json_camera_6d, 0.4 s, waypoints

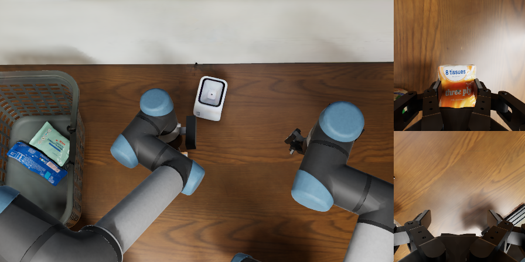R 267 76 1098, 2 33 94, 75 62 -23, 85. L -60 84 1347, 13 54 83, -2 84 -54, 45. Camera 1412, 0 -32 -95
{"right": {"position": [0.267, 0.076, 1.098], "rotation": [0.667, -0.708, 0.233, 0.745, 0.625, -0.234], "gripper": 0.085}, "left": {"position": [-0.060, 0.084, 1.347], "rotation": [0.991, -0.056, -0.122, -0.019, 0.842, -0.540], "gripper": 0.045}}

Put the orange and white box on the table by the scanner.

{"right": {"position": [0.267, 0.076, 1.098], "rotation": [0.667, -0.708, 0.233, 0.745, 0.625, -0.234], "gripper": 0.085}, "left": {"position": [-0.044, 0.107, 1.416], "rotation": [0.991, -0.065, -0.119, -0.009, 0.842, -0.539], "gripper": 0.033}}
